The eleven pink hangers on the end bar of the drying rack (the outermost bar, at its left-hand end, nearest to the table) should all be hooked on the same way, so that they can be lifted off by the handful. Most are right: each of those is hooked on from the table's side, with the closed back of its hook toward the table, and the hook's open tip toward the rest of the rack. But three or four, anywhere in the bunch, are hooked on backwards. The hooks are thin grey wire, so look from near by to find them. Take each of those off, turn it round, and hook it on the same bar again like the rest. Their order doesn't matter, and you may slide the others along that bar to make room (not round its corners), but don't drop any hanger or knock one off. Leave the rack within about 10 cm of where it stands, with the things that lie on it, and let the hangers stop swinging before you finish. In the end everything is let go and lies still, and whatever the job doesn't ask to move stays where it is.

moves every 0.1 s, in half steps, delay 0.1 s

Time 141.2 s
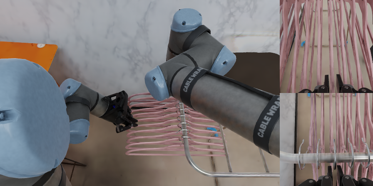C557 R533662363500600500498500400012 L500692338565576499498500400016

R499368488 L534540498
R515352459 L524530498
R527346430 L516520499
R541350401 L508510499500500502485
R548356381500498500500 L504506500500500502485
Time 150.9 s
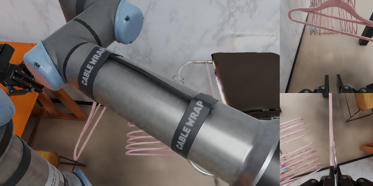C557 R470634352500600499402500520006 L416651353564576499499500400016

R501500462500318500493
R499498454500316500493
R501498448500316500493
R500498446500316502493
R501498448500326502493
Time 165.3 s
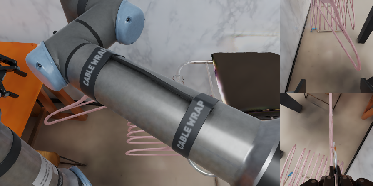C557 R470634353500600499452501588006 L402647353565576498498499400087

R500500500500334500493 L490498501
R499500492500328500493 L496500500
R499500482500324500493
R499500456500322500493
R500496434500320502493
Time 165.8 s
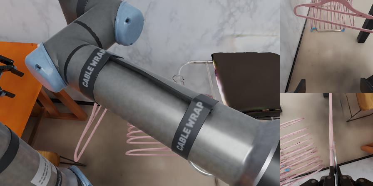C557 R470634352501600499404501528006 L400647353565576498498499400087

R500496408500318502493
R499496390500318502493
R498496380500320502493
R500496374500322500493
R500498380500334500493
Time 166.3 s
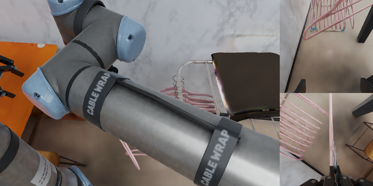C557 R470634336500600500427500432006 L401647353565576498498499400087

R500498386500344500493
R530510406500372500493
R561522424500396502493
R609542449500430502493
R648560468500458502493
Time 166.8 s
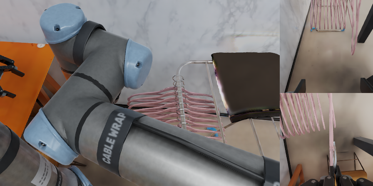C557 R474636322501600500489500401006 L401647353565576498498499400087

R677572480500478502493
R696580489500490500493
R702582492
R704582494
R684574496
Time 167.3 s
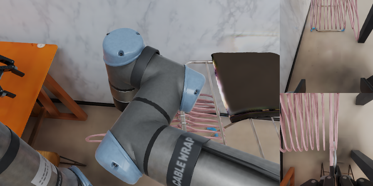C557 R499646319500600500498500400006 L401647353565576498498499400087

R664566495
R636552497
R614540496
R592534498
R578532499
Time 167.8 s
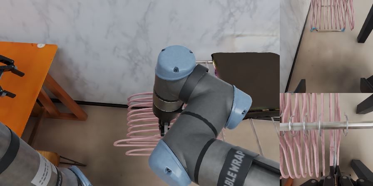C557 R524656319500600499498499400006 L401647353565576498498499400087

R562534500
R552538501
R540540499
R530542500
R522540501
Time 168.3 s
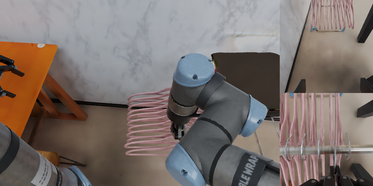C557 R532662319500600500498500400006 L401647353565576498498499400087

R514538501
R508528501
R506518502
R504510500
R502506500
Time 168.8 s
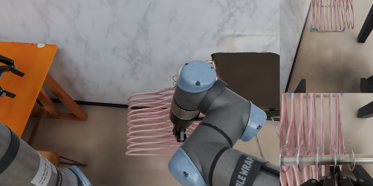C557 R534666319500600500498500400006 L401647353565576498498499400087

hold
hold
hold
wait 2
R500500500500500500514
R500500500500500500506
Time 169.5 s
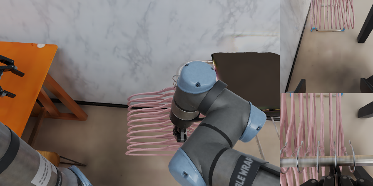C557 R534666319500600500498500400006 L401647353565576498498499400087

R494484500500500500506
R488468501500500500506
R488438501
R488412501
R497374510
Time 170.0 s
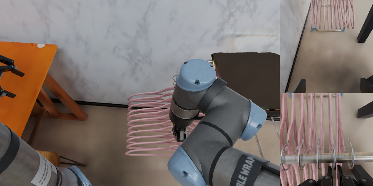C557 R533662319501600499498499400012 L401647353565576498498499400087

R505344520
R525326546
R545320573
R554330587502498502540
R560342592502498502540
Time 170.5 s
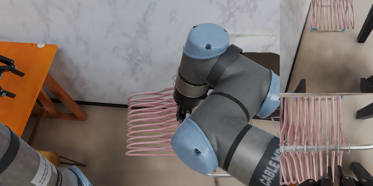C557 R536639325500600500498500400012 L401647353565576498498499400087

R551374579500498500540
R542404563500498500540
R529436542500498500540
R518462525500500500540
R509478513500500500535
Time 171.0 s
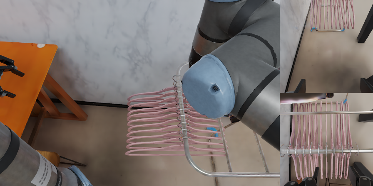C557 R542623335500600500499500400052 L401647353565576498498499400087

R505488508500500500535
R502494504500500500528
R500496502500500500515
hold
hold
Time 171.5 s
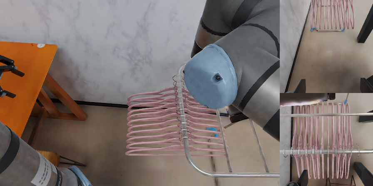C557 R543622336500600500499500400087 L401647353565576498498499400087

hold
hold
hold
hold
hold
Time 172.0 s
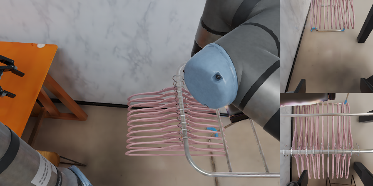C557 R543622336500600500499500400087 L401647353565576498498499400087

hold
hold
hold
hold
hold
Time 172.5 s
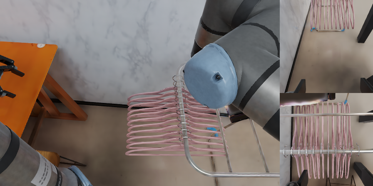C557 R543622336500600500499500400087 L401647353565576498498499400087

hold
hold
hold
hold
hold
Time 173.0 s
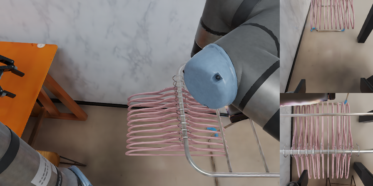C557 R543622336500600500499500400087 L401647353565576498498499400087

done
